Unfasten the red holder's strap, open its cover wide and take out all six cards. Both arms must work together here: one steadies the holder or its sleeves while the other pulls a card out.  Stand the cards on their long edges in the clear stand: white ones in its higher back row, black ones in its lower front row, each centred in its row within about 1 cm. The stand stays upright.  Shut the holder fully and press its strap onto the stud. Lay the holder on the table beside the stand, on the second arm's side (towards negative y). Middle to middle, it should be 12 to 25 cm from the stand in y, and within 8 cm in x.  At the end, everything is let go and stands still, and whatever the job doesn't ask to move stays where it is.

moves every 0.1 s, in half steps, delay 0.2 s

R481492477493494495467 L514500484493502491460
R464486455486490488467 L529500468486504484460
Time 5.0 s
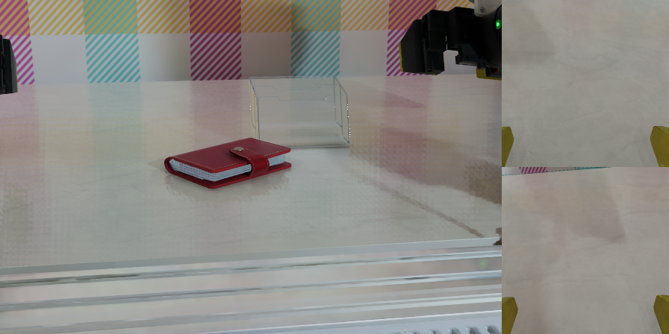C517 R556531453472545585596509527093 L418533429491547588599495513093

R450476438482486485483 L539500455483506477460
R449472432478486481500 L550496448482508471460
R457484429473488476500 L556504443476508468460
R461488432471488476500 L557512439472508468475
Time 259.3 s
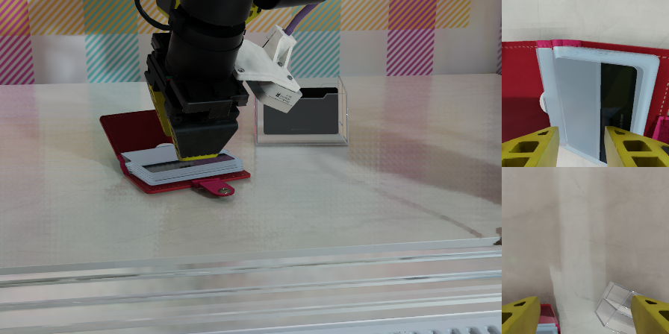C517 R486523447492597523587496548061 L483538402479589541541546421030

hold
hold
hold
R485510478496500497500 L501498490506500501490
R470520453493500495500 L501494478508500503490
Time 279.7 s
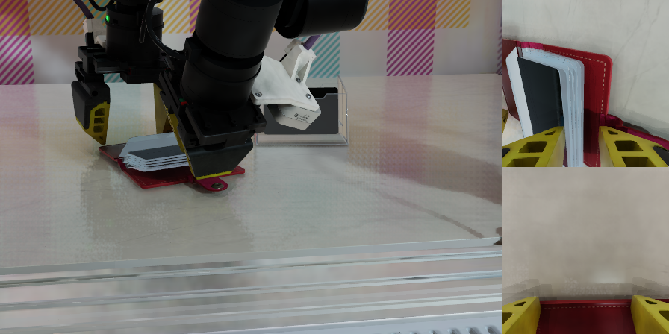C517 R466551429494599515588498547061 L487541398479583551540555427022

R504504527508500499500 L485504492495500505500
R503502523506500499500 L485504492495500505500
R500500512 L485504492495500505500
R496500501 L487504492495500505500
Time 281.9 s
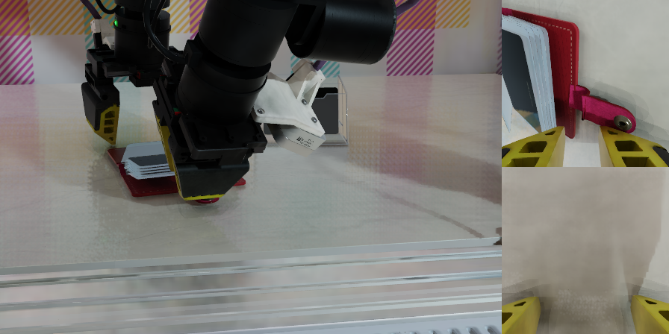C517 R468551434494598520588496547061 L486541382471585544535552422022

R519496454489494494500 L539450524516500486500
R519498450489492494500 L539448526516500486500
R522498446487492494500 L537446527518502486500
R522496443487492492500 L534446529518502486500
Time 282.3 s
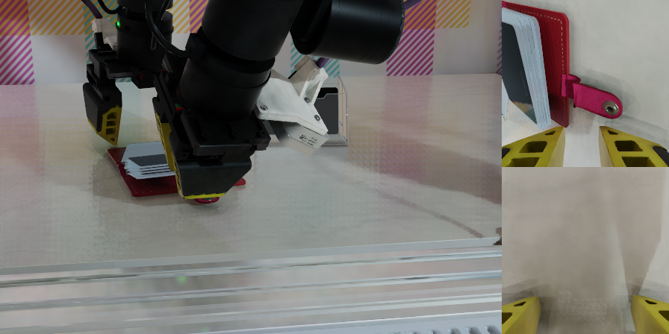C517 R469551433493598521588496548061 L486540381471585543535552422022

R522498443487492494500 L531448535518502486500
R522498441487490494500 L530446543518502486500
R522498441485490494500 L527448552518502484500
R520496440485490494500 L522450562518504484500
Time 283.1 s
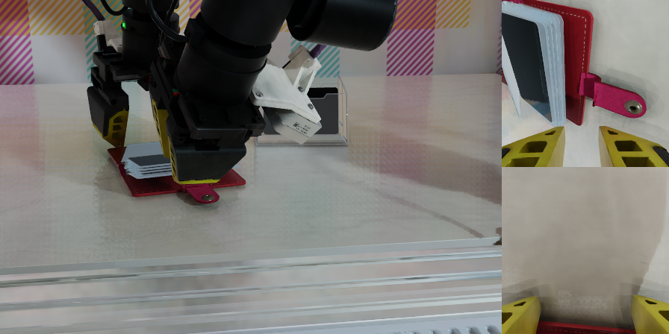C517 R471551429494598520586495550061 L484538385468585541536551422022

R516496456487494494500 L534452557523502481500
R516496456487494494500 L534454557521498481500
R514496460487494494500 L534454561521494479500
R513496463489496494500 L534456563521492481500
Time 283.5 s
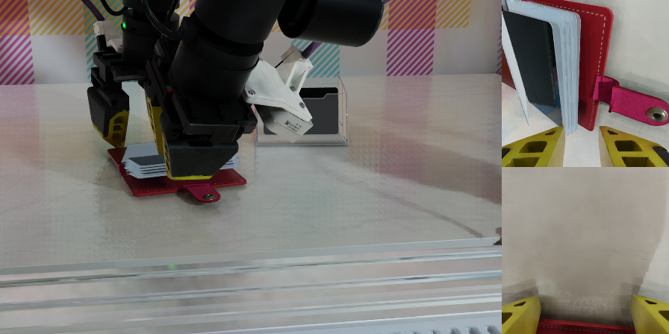C517 R471551428494598520586495551061 L483538387467585541536551422022

R512496469489496494500 L533458555521494483500
R512496473490496497500 L532462547520498485500
R512498475490498497500 L527466540518500486500
R511498477490498497500 L525468538518500488500
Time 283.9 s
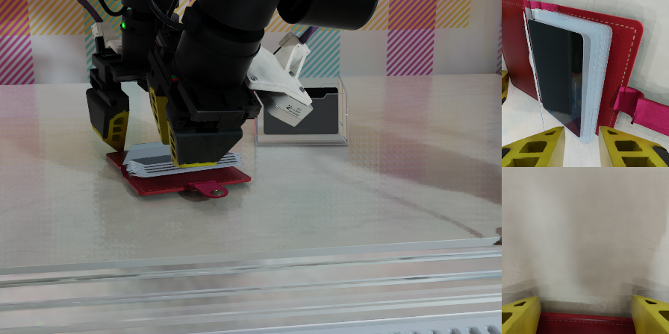C517 R471551426495598518585495552061 L484537390469586540541550424022

R511498479492498497500 L525466540518500488500
R511498481492498497500 L525466540520500489500
R511498481494498497500 L523468538518500490500
R508498485494498497500 L520474531517502492500
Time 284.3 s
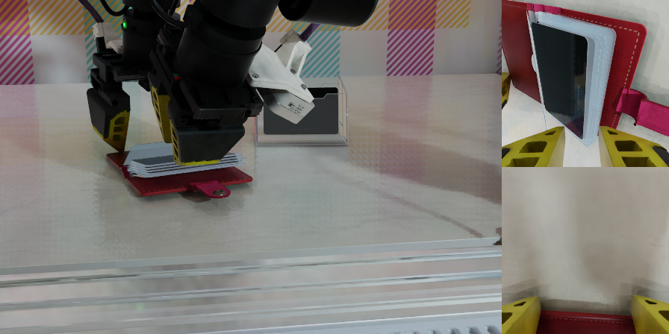C517 R472551425495598517585496552061 L485536391470586540542550424022

R508498485495498495500 L515480522513502494500
R506498489 L508486515511502495500
R506498489 L505488509506502497500
R506498489 L503490505
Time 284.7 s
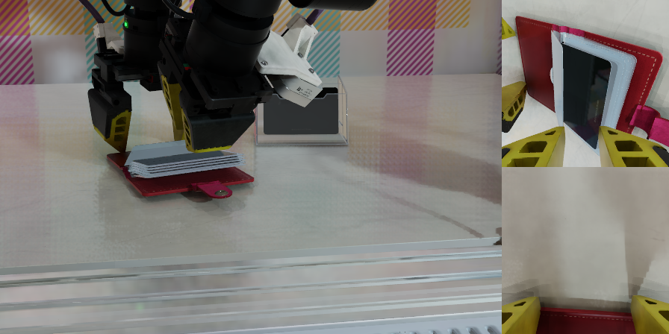C517 R472551425495599516585496552061 L486534394472585545543553427022

R505498491 L502492500
R505498491 L500492500
R505498491 L500496498
R505498491
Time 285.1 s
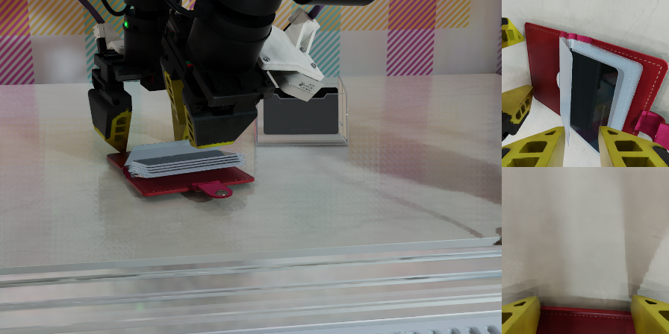C517 R472551424495599516585496552061 L487533395473584547543554428022

R505498493
R505498493
R503498490
R503498492
R503498492
R503498492
R503498492
R503498492
R503498492
R503498492
R503498494 L495504507498510500500
R503498492 L490506517498520500500
R503498492 L486512524500518500500
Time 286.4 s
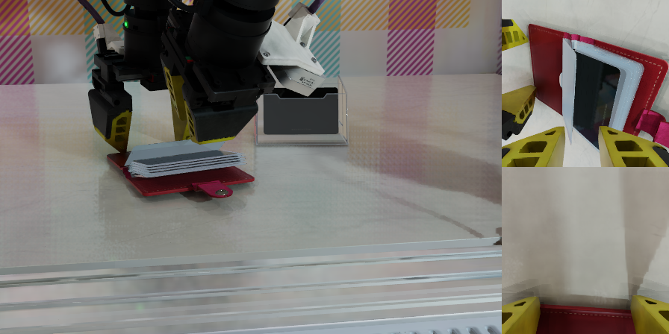C517 R472551424496599516585495553061 L487533395474584548543554428022

R503498494 L490514527500512500500
R503498494 L496518526500508498500
R503498494 L497520524500506498500
R503498494 L491520521
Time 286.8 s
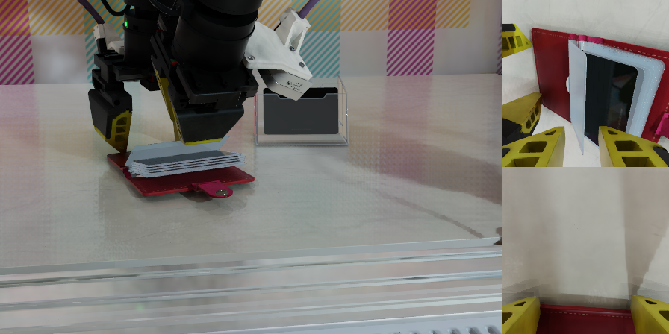C517 R472551424496599516585495553061 L485534398476584549538554425022

R503498494 L491516521
R505474507498510498500 L492514517
R507452521498520498500 L491514519
R517434541500520500500 L491512521
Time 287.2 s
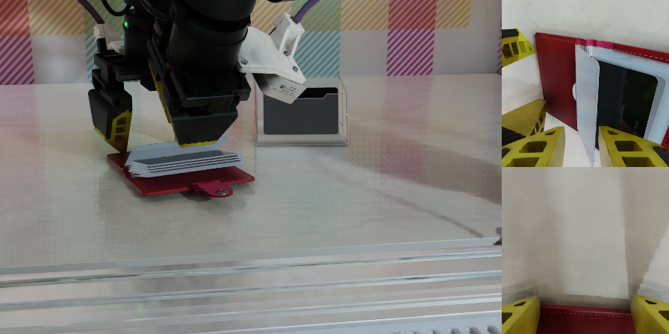C517 R473551424496599515585495553061 L484535401477584549535554424022

R510424572511518510500 L492510517
R508444574512514512500 L495510509
R516438589516514512500 L495508509
R512420601520510517500 L492508511
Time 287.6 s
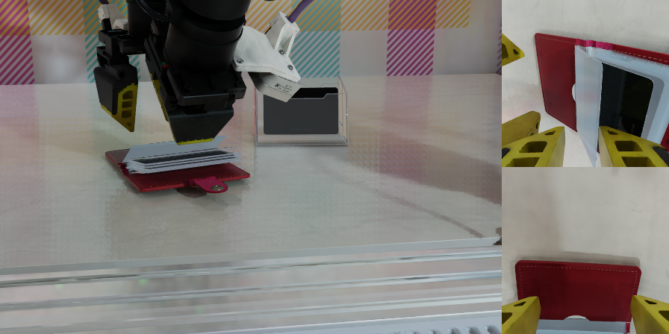C517 R477545423502599510586493550061 L483535403478584550536555424022

R501418593522506519500 L492506511
R509414594524506519500 L492504511
R519412596524504519500 L492502513
R518410591526504520500 L494502511
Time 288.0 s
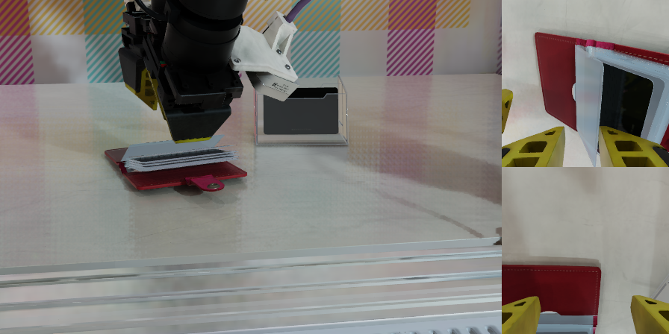C517 R481540430502599511588493548061 L482535404477584550536555424022

R520394602527504522500 L494498515
R520386604529504524500 L494496515
R516388599529504522500 L496496516
R511408580527504520500 L499494518499500496500
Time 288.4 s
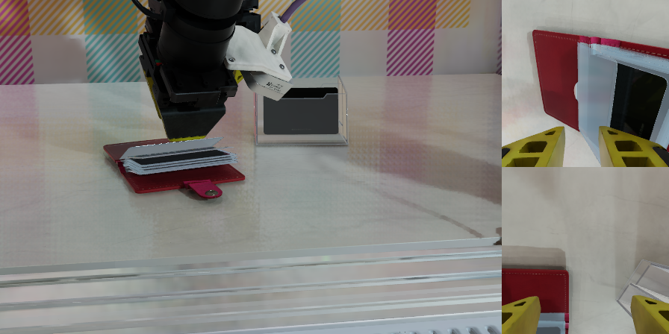C517 R487535438501599512588493548061 L480535406476584549536555424022

R499424563526504518500 L499492522497500494500
R491438549524504517500 L498492528493500491500
R489442549524504517500 L502492531490502488500
R487444549524506517500 L506496531488502486500
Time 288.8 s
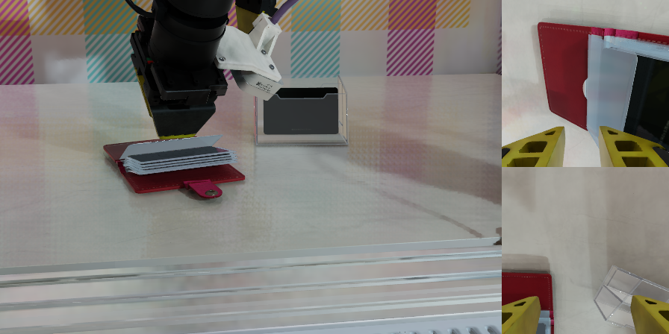C517 R490530442500599513588494548061 L477535408475584548536554424022

R487444549524506517500 L506502527488504486500
R485450546522506517500 L510506518490504488500
R488464543518504513500 L510512516489504490500
R489478537515504510500 L514512516489504490500
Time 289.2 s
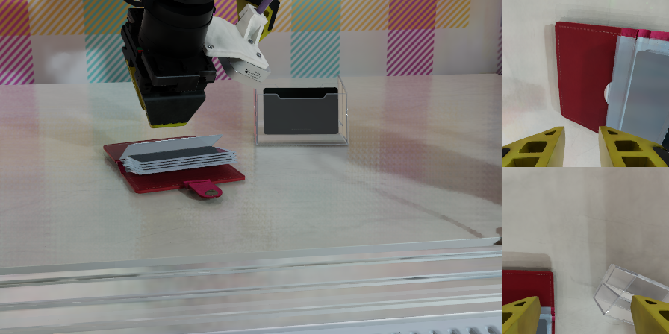C517 R490526443497599516588495547061 L475534412477587544538550422022

R490490525509502505500 L514516518490504488500
R494498513506502501500 L512518516491502491500
R497500506 L512526512491502493500
R500504502 L514528514491502493500
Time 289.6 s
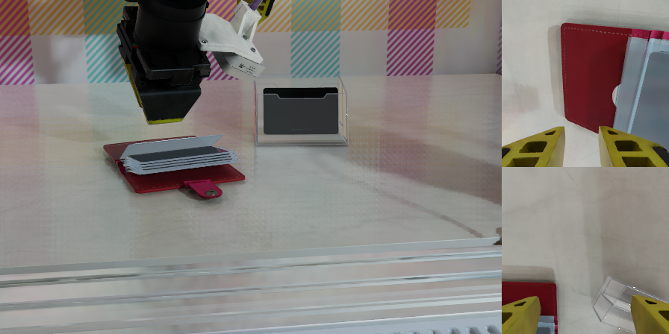C517 R488523447492597522589497546061 L474534414479589542539547421022

R500508498 L514528514491502493500
R500508498 L514526512493502493500
R501508496 L515524508493502495500
R501508496 L517524506495502495500
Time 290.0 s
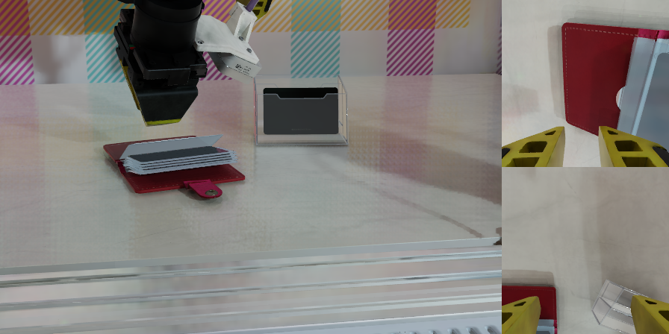C517 R488522448493597523589496545061 L474534415480589540539545420022

R501508496 L517524506495502495500
R500508498 L516524504495502495500
R500508498 L514518504495502495500
R500508498 L508510503
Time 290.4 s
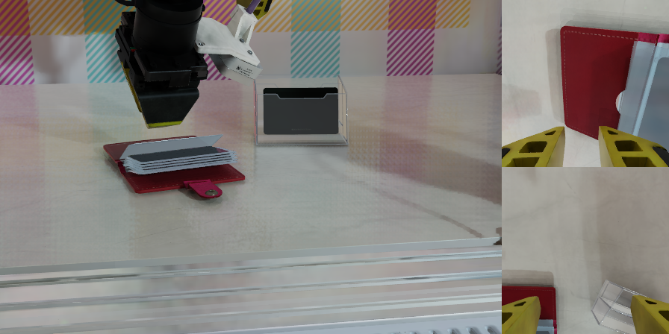C517 R488522448493597523589496545061 L475536416481590539539543419022

R500508498 L505502505
R502508498
R502506498
R502506498
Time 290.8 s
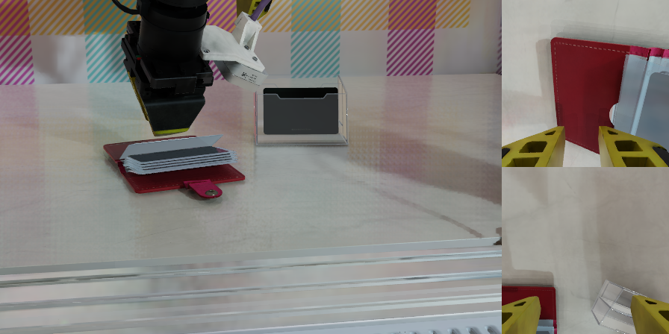C517 R488522448493597523589496545061 L476537416483591538540542418022

R500506498
R500506498
R500506498
R502506498
R502506498
R502506498
R500506498
R500506498
R500506498
R500504498
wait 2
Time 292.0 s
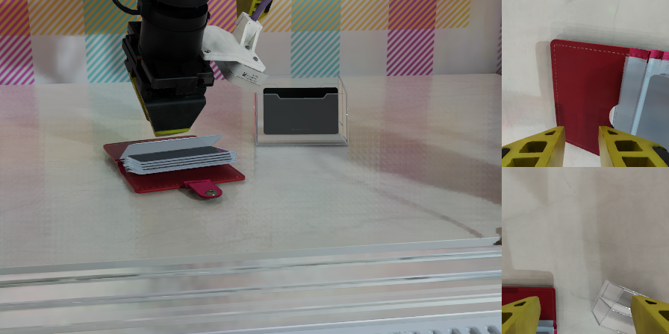C517 R489523448493597523589496545061 L476537416483591538540541418022

hold
L500486498500500500508
L501472496500500500508
L506460487500500500505
L510452473
L515458454
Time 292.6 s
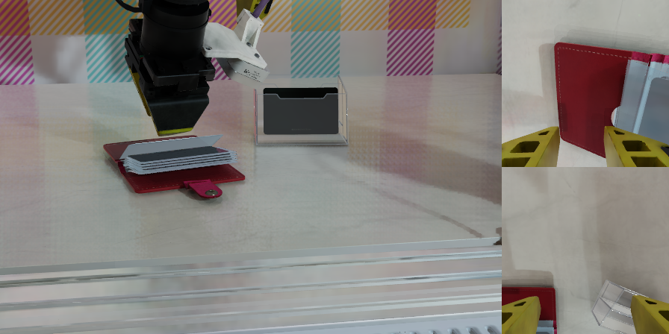C517 R489523448493597523589496545061 L477536417484591539540542418030

L520460440
L517462452
L510464455504494499500
L504470458504492499500
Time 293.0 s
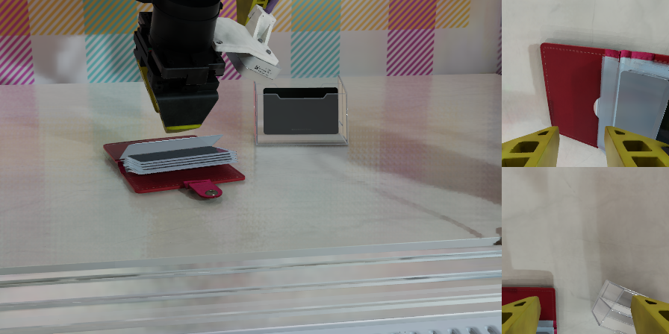C517 R489523448493597523589496545061 L480535412483592537537540416030

L504472456506494499500
L503472464506496499500
L497474467506494499500
L490480470506494501500
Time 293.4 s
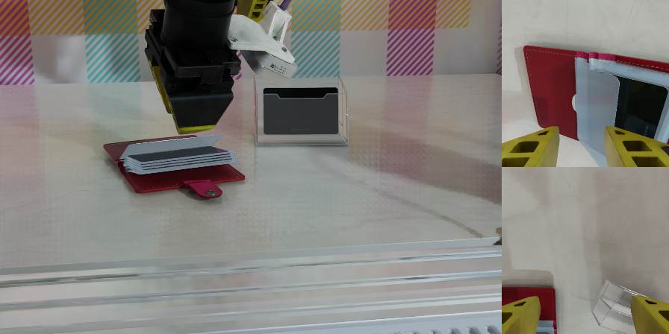C517 R489523448493597523589496545061 L484534407485592537538540416030

L488482468504494503500
L489482466504496503500
L488482472506496503500
L486484474506496503500
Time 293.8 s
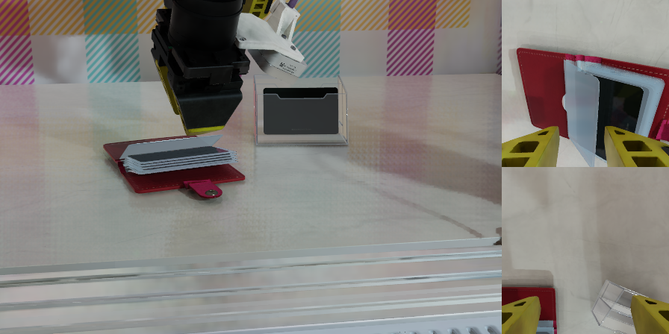C517 R489523448493597523589496545061 L485534405485592537539539417030

L485488476506494503500
L485486480506494503500
L484484482506496503500
L484482486506496503500
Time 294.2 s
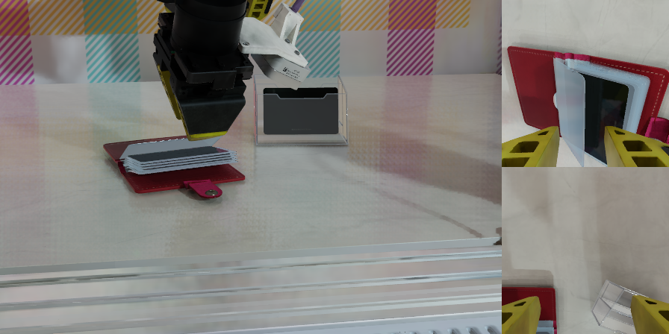C517 R489523448493597523589496545061 L485534403485592536539539417030

L484482486506496503500
L484482486506496503500
L484482486506496503500
L486482488
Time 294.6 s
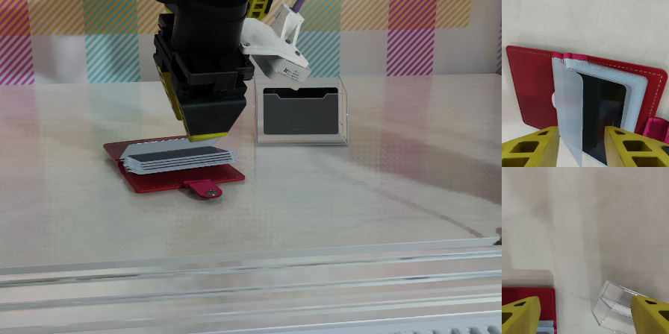C517 R489523448493597523589496545061 L485534403484592537539540417030

L489486492
L492494497
L496500497
hold
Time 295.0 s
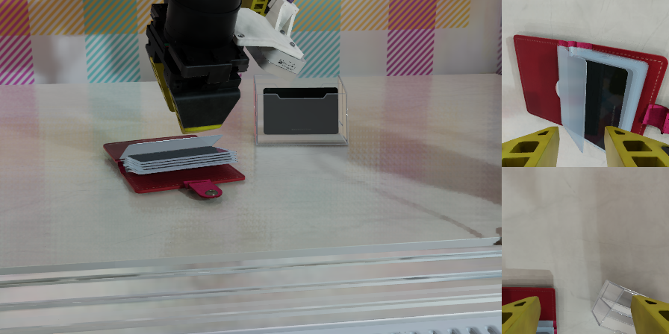C517 R489523448493597523589496545061 L484532401484591539540542419030

hold
hold
hold
L497508508500508500500
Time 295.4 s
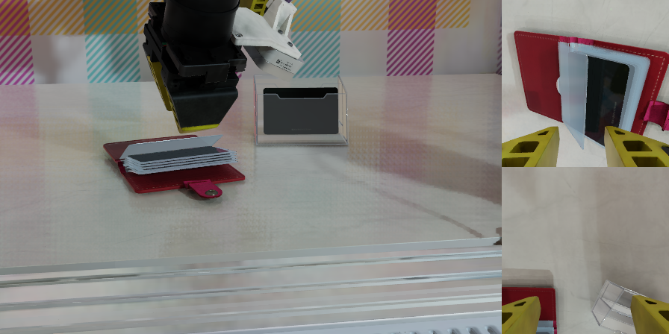C517 R489523448493597523589496545061 L483532401483591539540542419030

L494512513502514502500
L496510516502514500500
L507506523506512497500
L512502530509508495500
L512506530511506495500
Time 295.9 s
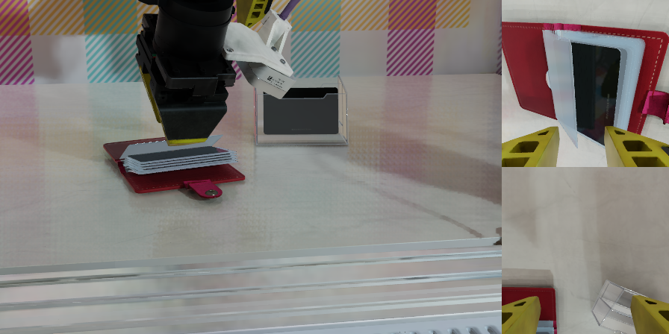C517 R489523448493597523589496545061 L481535400481591537535542416030

L508510527509504495500
L507516525506504497500
L505518525505502497500
L505514523
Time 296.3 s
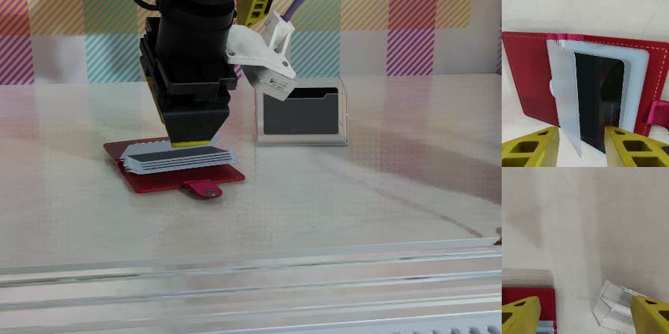C517 R489523448493597523589496545061 L482536401482590540534544417030

L505514521
L504512517
L504512517
L504512517
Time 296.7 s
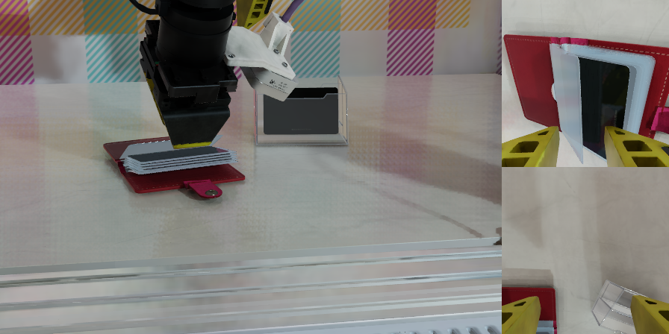C517 R489523448493597523589496545061 L482536402483590541535544417030

L504512517
L502512512
L503512508
L502512502
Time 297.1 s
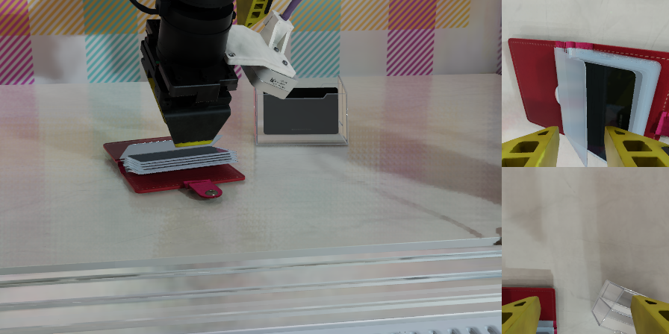C517 R489523448493597523589496545061 L482536404484589542535545418030

L500506500
hold
hold
hold
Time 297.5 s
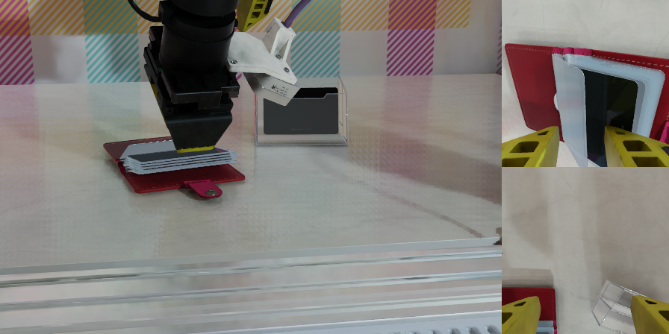C517 R489523448493597523589496545061 L483537404484589542534545417030

L495502505502500500500
L494506511504500503500
L492506515
L492504517
L494502513
L494502511
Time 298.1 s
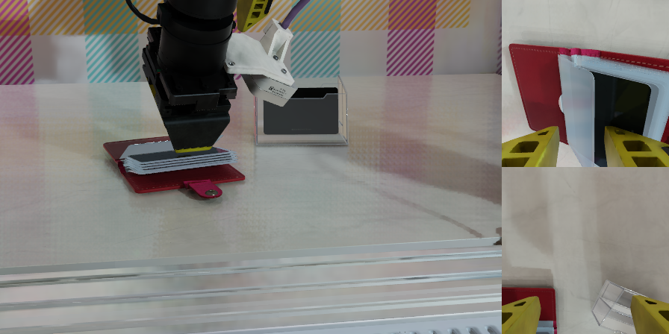C517 R489523448493597523589496545061 L482538406484589543534546418030

L497496510
L498490512
L498484514
L500480516
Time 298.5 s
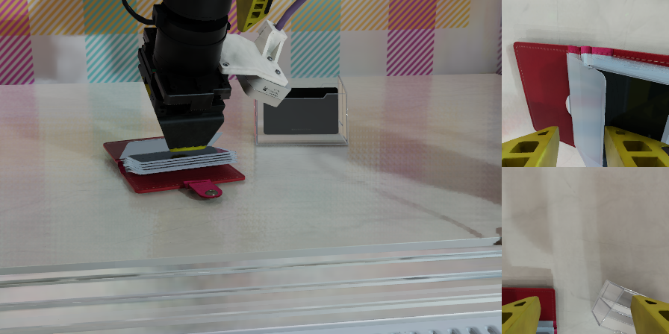C517 R489523448493597523589496545061 L480538407483589543534546418030

L501474518
L503470523
L505470525
L503474523
